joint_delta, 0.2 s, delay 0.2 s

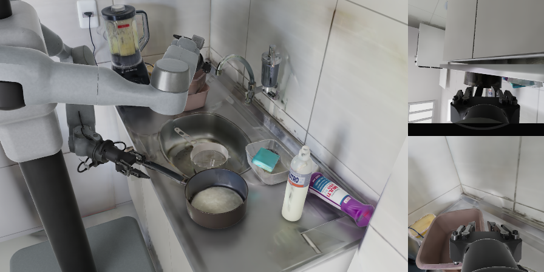R joints 17 75 -65 75 102 -21 17, 650 222 179, 51 65 -57, 69 -70 -18, 32. L joints 24 -58 84 -100 148 27 43, 301 -147 46, 60 -79 -10, 79 61 -9, 47. Camera 112 -1018 838, 32 74 -59, 92 -40 0

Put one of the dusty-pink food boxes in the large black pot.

R484507490487492510495499 L500500500500500500500501
